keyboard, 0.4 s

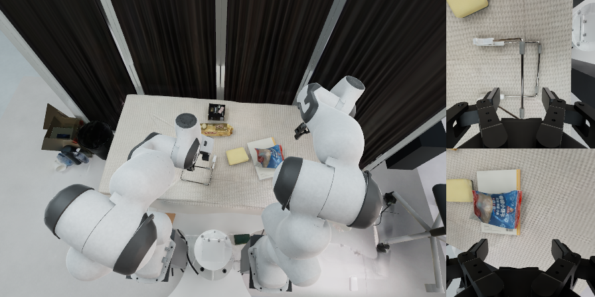R 372 960 551, -21 98 -6, 94 21 26, 85. L -108 1036 465, -1 100 1, -17 1 -99, 56. Camera 1190, 2 89 45, 100 -2 0

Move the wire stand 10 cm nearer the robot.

L> r68 z29
